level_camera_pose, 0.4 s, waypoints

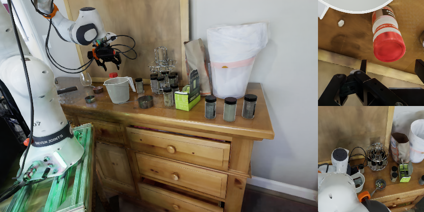R -312 215 1002, 0 91 42, -100 -1 2, 74. Camera 373, -5 44 89, 99 11 0
R422554500500591542400499502074

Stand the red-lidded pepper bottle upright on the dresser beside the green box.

R422565499500591542400500501074
